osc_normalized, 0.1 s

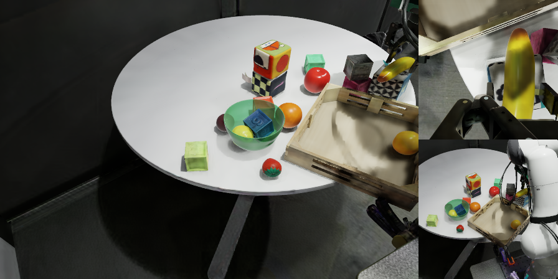R 547 -223 106, -2 19 -98, 99 15 1, 62. Camera 137 531 561, 65 -26 -71, -44 -90 -8

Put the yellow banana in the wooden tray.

[-0.002, 0.001, 0.004, 0.000, 0.000, 0.000, -0.41]
